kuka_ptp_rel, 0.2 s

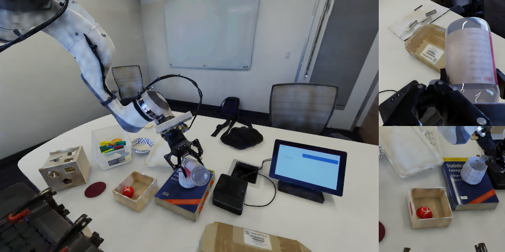R joints 12 49 -27 -106 -43 120 -25, 482 -309 209, -42 -77 -49, -78 57 -24, 62. Camera 115 -494 594, 78 42 -46, 46 -89 -3

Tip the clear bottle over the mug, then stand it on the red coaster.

PTP_REL {A1 0.13, A2 0.10, A3 -0.03, A4 0.03, A5 0.13, A6 -0.18, A7 0.60}
GRIP(21.2)
